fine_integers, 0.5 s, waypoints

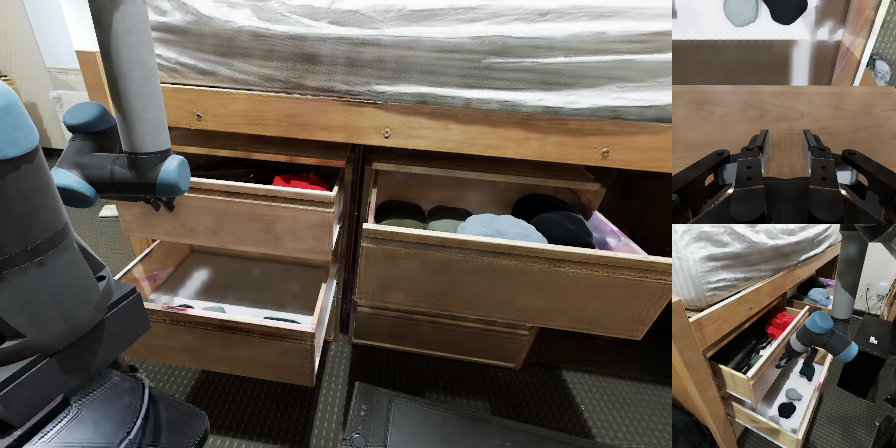R 443 300 -528, 48 10 -87, -21 98 0, 31. Camera -135 -374 -128, 83 28 -49, 34 -94 4
44253,30041,-52794,-2786,26107,690,3064

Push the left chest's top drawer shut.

45757,30322,-52839,-2763,26114,693,3074
